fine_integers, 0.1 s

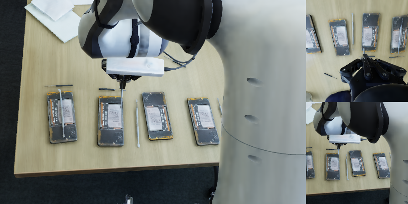R 540 94 62, -6 0 -100, 2 100 0, 4. Camera -32 211 850, 53 -21 -82, -9 -98 19
54047,9436,6223,-371,-30768,34,408

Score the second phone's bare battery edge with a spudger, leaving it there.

51207,10537,6653,-363,-28456,-29,0
